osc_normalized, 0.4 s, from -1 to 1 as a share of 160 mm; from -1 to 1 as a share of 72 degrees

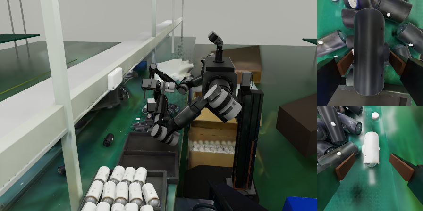R 529 -439 103, 5 59 -81, 100 -9 0, 65. L 396 -31 97, 8 -37 -92, -97 -23 0, 54. Camera 125 1768 854, 13 -93 -34, -99 -14 0

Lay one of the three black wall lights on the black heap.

[-0.001, -0.001, 0.002, 0.000, 0.000, 0.000, -0.74, -0.006, -0.005, -0.084, 0.002, 0.001, -0.001, -0.77]
